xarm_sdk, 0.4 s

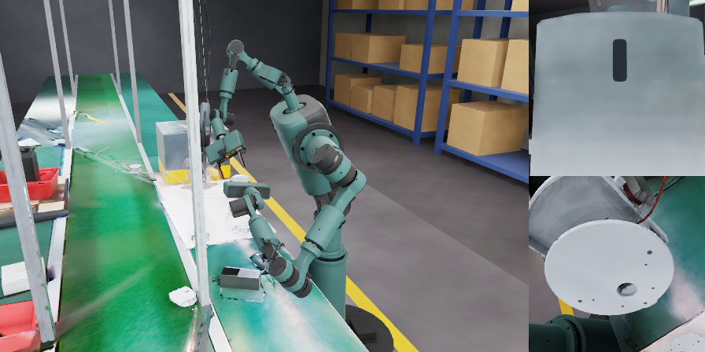R 420 -75 276, -18 78 -60, 82 -21 -53, 86. L 398 -12 244, 11 -98 -15, 99 8 14, 59. Base. Head 6 63. Camera 555 1583 860, -14 -93 -34, -99 15 0
right.set_servo_cartesian([420.4, -75.5, 276.0, -138.5, -37.1, 47.4])
right.set_gripper_position(847)
left.set_servo_cartesian([397.8, -12.1, 244.5, 138.2, 78.0, 53.7])
left.set_gripper_position(587)
base.move(0.0, 0.0, 0.0)
head.move(5.6, 62.9)

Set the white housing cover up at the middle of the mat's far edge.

right.set_servo_cartesian([400.9, -51.7, 246.2, -137.6, -36.4, 47.0])
right.set_gripper_position(850)
left.set_servo_cartesian([397.8, -11.9, 244.2, 138.2, 78.0, 53.8])
left.set_gripper_position(185)
